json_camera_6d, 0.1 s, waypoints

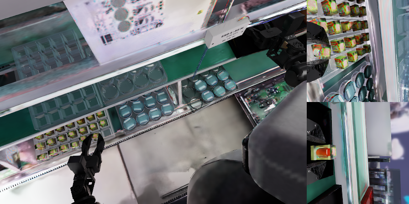R 422 -366 787, -30 -78 55, 95 -30 10, 40. L -261 154 793, -5 -68 74, 100 -6 2, 31. Camera 852, 0 -30 -95
{"right": {"position": [0.422, -0.366, 0.787], "rotation": [-0.083, -0.554, -0.829, 0.950, -0.296, 0.103], "gripper": 0.040}, "left": {"position": [-0.261, 0.154, 0.793], "rotation": [-0.030, -0.735, -0.677, 0.998, -0.059, 0.020], "gripper": 0.031}}

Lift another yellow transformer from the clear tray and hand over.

{"right": {"position": [0.423, -0.362, 0.785], "rotation": [-0.090, -0.559, -0.824, 0.948, -0.302, 0.102], "gripper": 0.041}, "left": {"position": [-0.260, 0.149, 0.777], "rotation": [-0.024, -0.739, -0.674, 0.999, -0.047, 0.015], "gripper": 0.018}}
